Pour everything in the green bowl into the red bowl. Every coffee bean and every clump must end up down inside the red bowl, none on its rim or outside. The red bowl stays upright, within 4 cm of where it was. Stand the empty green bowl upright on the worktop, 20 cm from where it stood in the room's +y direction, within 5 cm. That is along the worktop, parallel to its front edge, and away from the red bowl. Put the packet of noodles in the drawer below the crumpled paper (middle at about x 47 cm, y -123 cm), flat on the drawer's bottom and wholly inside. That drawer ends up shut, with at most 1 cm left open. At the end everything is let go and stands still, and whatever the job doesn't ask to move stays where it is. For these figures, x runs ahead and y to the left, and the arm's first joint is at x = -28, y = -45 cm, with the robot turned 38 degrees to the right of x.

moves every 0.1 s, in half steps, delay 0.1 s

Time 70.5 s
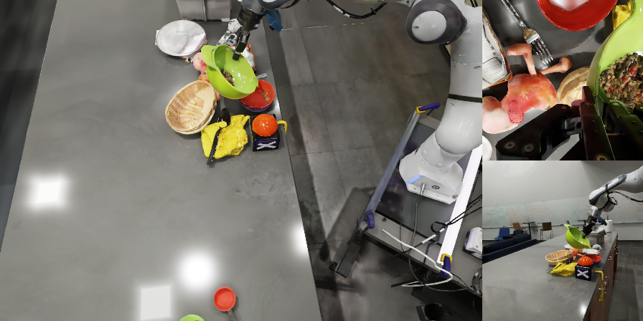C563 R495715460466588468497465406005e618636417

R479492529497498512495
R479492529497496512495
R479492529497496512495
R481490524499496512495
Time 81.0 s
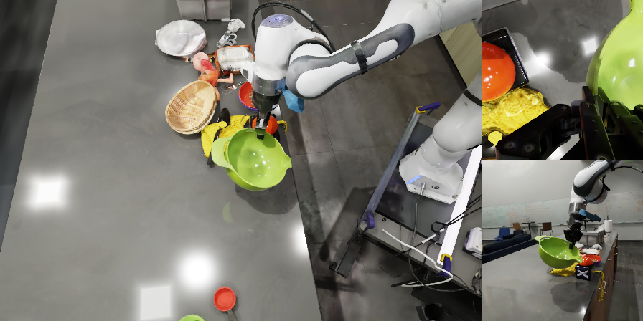C563 R515713372496596473477472407005e632614387

R496514418498506480495
R498516418498506480495
R498518418496506482495
R500520415496506484495
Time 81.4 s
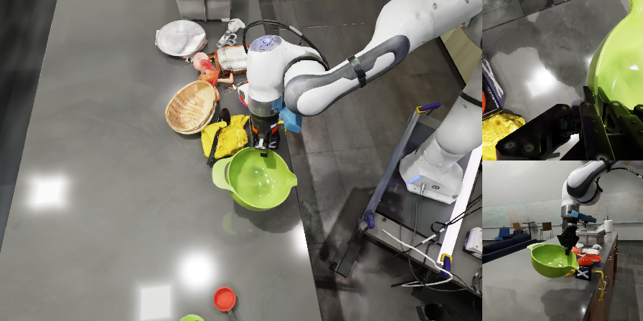C563 R517716359506596473473475407005e627616388

R500520419496506484495
R500522417498506486495
R500524417498506486495
R500524417498506486496
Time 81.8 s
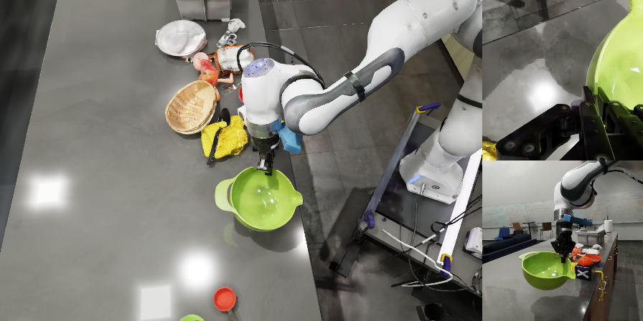C563 R520720347513595472471477407005e623618388

R502524415498506486495
R502524415496506486495
R500524415496506486495
R500526415498506486495
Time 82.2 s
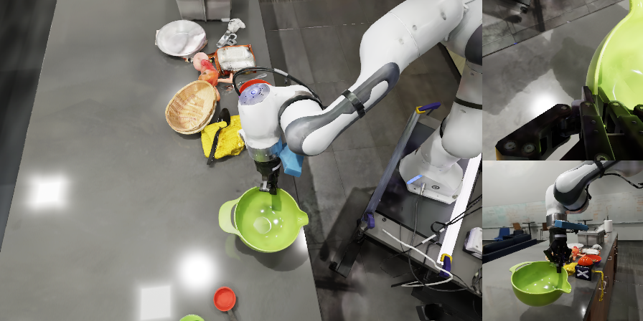C563 R524725332520594472468479408005e617622387

R500526413498506486496
R500526413498506486495
R500528413498506486496
R500530413498504486495
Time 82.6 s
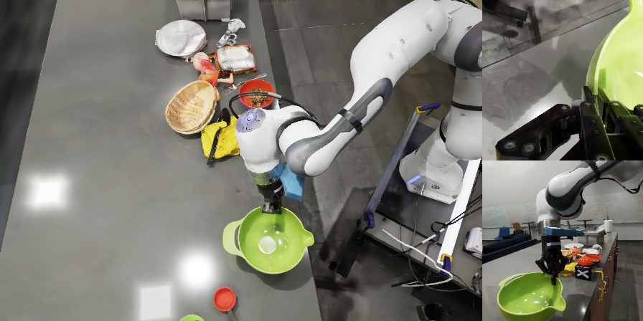C563 R527730319526592472466482408005e611626385

R498530414498504486495
R495538428497504488495
R491542443497506492495
R487542459497506494495
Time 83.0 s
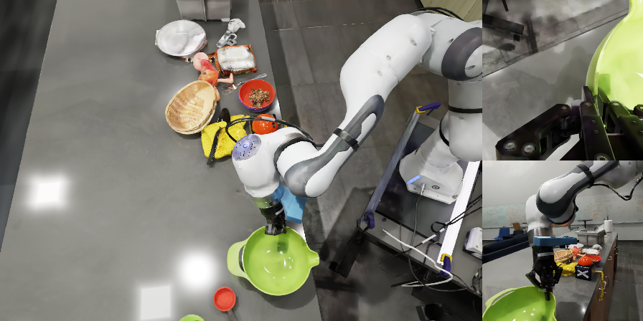C563 R530735308532590472465484408005e606630382

R483532474498506496495
R478528483498506500495
R474524487498506502495
R474522489498506504496
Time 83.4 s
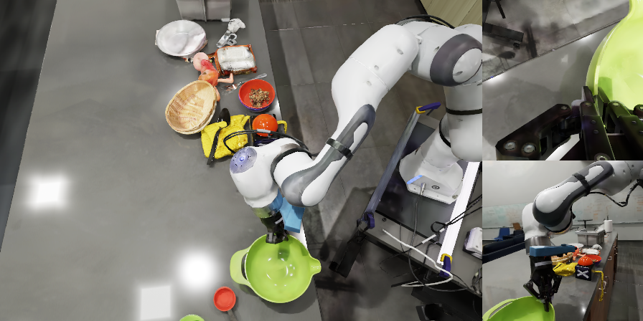C563 R531740306535589472464485408005e602634382

R474522489498506504496
R474520487498506504496
R476520487498506504496
R476520487498506504496
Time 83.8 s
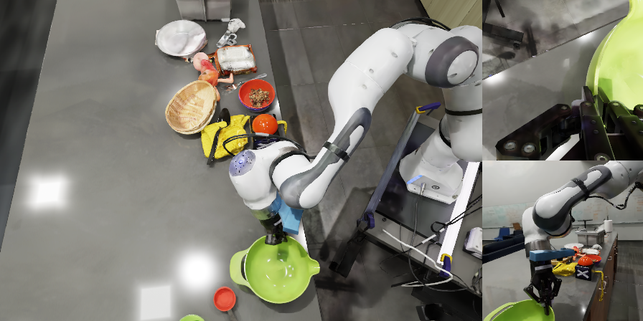C563 R531743306535589472464485408005e601635382

R476518489499504506496
R477512491499504506496
R477508491499504506496
R477508493498504504496
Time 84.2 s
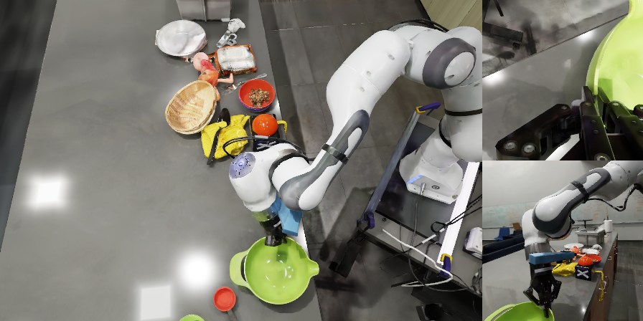C563 R530745305535589471464485408005e600636381

R477508493498504504496
R481506492
R485506494
R492504497
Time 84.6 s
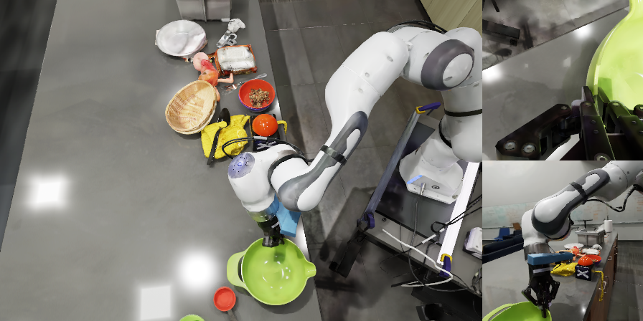C563 R528746304533590470463484409005e599637381

hold
hold
hold
hold
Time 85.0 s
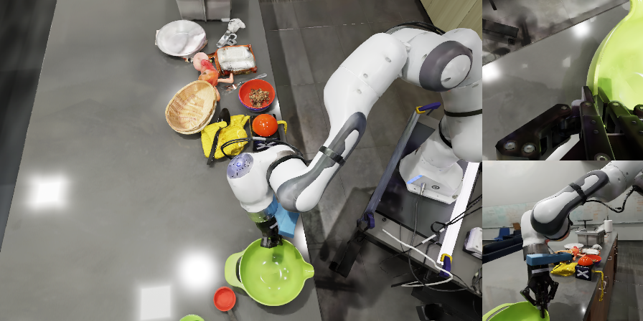C563 R527746304533590470462483409005e599637381

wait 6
R502500502500500500534
R502500502500500500534
R502500502500500500531
R502498500500500500522
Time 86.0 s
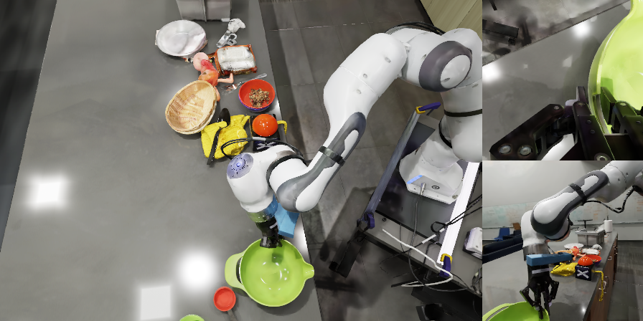C563 R527746304533590470462484409020e599637381

R502496498500500500513
R502494498
R502494498
R502496500
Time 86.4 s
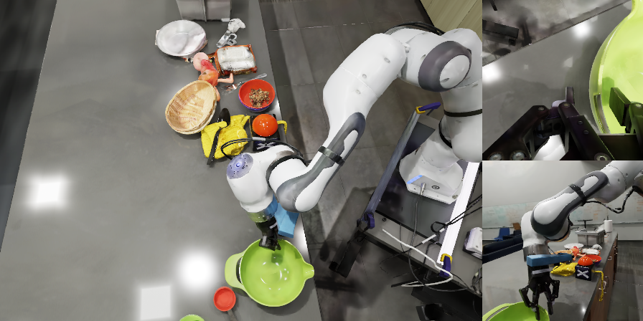C563 R527746304533589470462484409038e599637381

R502496500
R502496500
R502496500
R502496500
R502496500
R505454511500502502500
R511412523
R520408552501508506500
R534420579501512508500
R546444597503512508500
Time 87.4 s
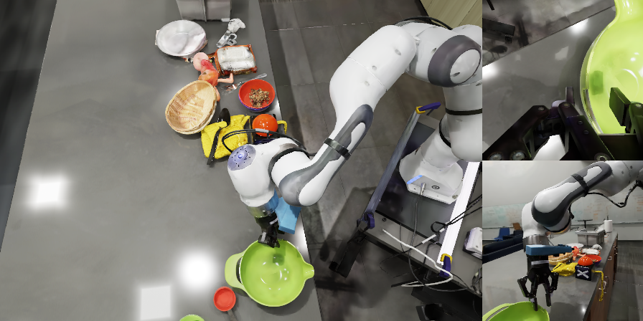C563 R526737306530590469460482410038e603633382

R551470607503512512500
R549486607502514514500
R549492605502514516500
R549494607502514516500
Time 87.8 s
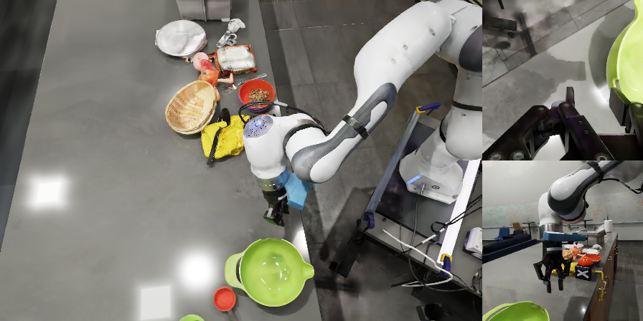C563 R530731321522592467453480414038e618621384

R549492607504514518500
R547492605504514518500
R545492605506514517500
R545490605506514517500
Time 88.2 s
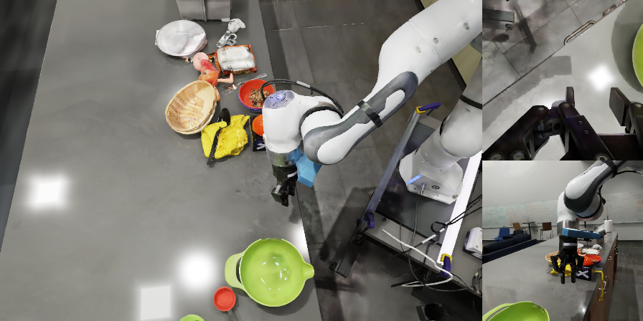C563 R535730335512593465447476419038e631614379

R543490604506514519500
R541490606506514519500
R541490608508516519500
R539490606508516519500
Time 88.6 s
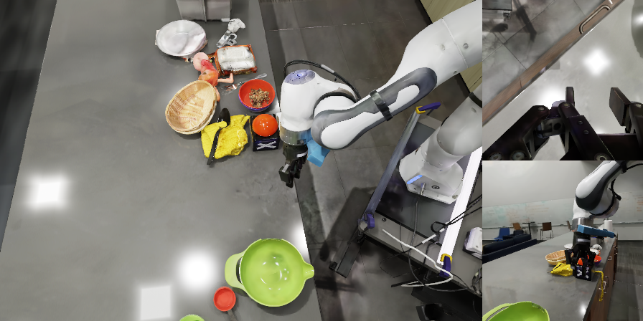C563 R539729348504594465443473423038e641610371

R537490604506516519500
R537492602506514519500
R534492601504514518500
R532494601504514518500
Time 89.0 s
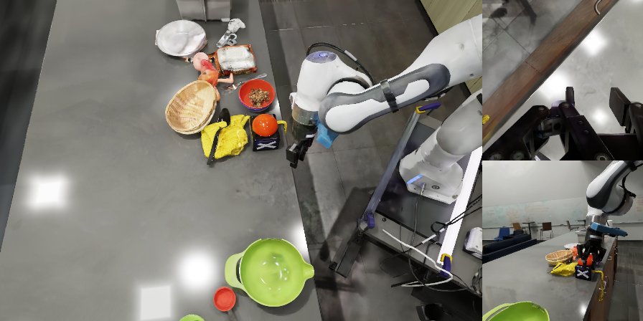C563 R543728365492594468437470428038e650609362

R530496599502514518500
R528500597502514518500
R526502598502514518500
R526504598502514518500
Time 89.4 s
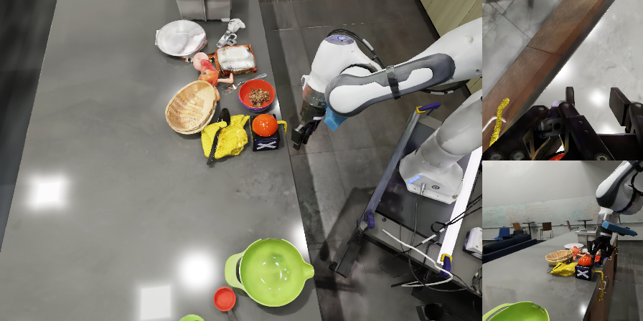C563 R547727380482594470433466434038e655609359

R524506596502514518500
R522508596502514518500
R519510594502514518500
R518510595502514518500
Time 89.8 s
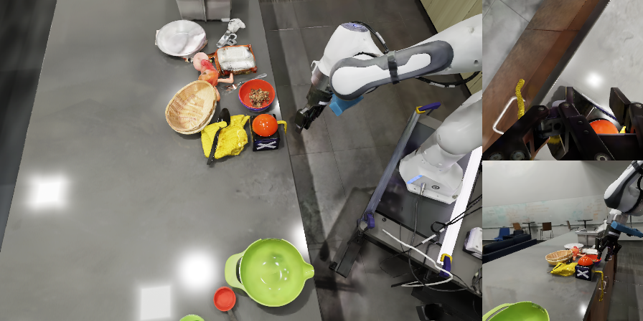C563 R549728395471592474430461440038e657609359

R516512595502514518500
R512514595502514518500
R510518596500514518500
R506524596500514518500
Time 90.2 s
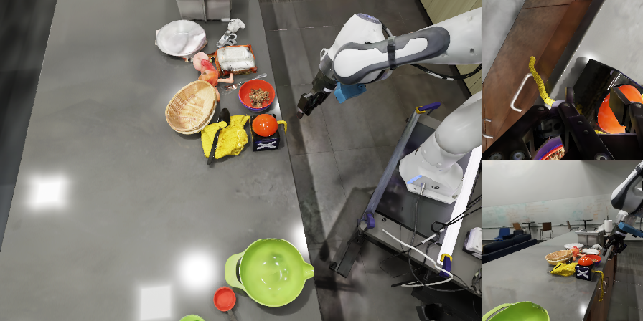C563 R552728409461590479429456445038e656608362

R504530596500514516500
R502534597500514516500
R498538597498514516500
R494538599498514516500
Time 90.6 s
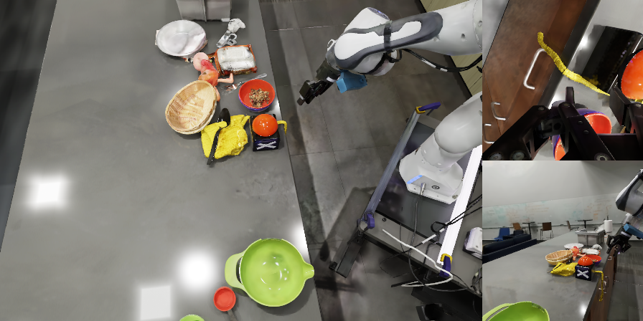C563 R554730423452586483428451452038e654608367

R490536600498514516500
R484538603500514518500
R482540605500514518500
R482542605500514518500
